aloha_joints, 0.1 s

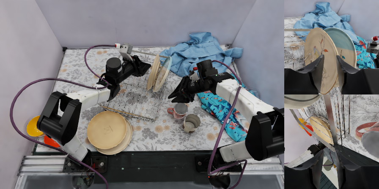R joints 14 84 59 -37 -39 50, 267 -104 159, 20 70 -69, -34 -61 -72, 24. L joints -28 98 56 38 18 -27, 421 15 220, 71 -70 -6, -60 -65 46, 25. Camera -128 22 849, 52 2 -86, 0 -100 -2
[-0.483, 1.706, 0.977, 0.664, 0.309, -0.471, 0.27, 0.249, 1.463, 1.031, -0.643, -0.688, 0.881, 0.26]

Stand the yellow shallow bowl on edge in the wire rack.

[-0.456, 1.526, 0.996, 0.294, 0.327, -0.341, 0.28, 0.249, 1.463, 1.031, -0.643, -0.688, 0.881, 0.26]
